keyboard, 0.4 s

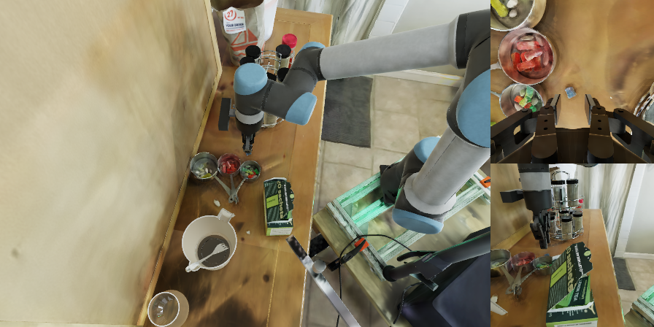R 10 833 496, 0 100 -1, 8 1 100, 30. Camera 891, 0 89 46, 100 0 0

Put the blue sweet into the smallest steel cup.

> f20 s1 q15 x6
